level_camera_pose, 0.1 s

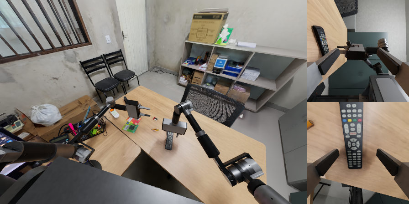R 138 689 377, 2 100 3, 97 -1 -26, 68. L -38 560 489, 97 0 -23, 0 -100 0, 68. Base. Head 14 43. Camera 767, 0 68 73, 100 0 0
R534672344502600503597499474068 L491640372597500477500400500068 B500500500 E500500

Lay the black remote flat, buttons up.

R534666345502600504597499474068 L491640372597500477500400500067
